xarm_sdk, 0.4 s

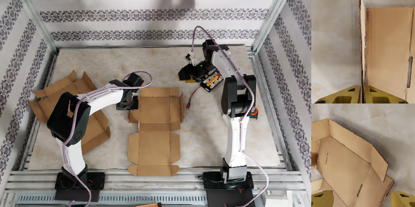R 443 -141 110, 1 67 -75, 29 -72 -64, 49. L 337 122 48, 28 5 -96, -1 -100 -6, 1. Camera -179 -23 966, 50 1 -87, 0 -100 -2
right.set_servo_cartesian([443.4, -141.1, 109.6, -139.6, -11.4, 12.2])
right.set_gripper_position(451)
left.set_servo_cartesian([336.8, 121.9, 47.7, -176.5, -16.1, -1.5])
left.set_gripper_position(9)

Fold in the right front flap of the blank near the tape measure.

right.set_servo_cartesian([439.4, -138.6, 116.1, -138.3, -11.3, 12.4])
right.set_gripper_position(454)
left.set_servo_cartesian([331.9, 123.1, 43.8, -176.4, -14.7, -1.6])
left.set_gripper_position(0)
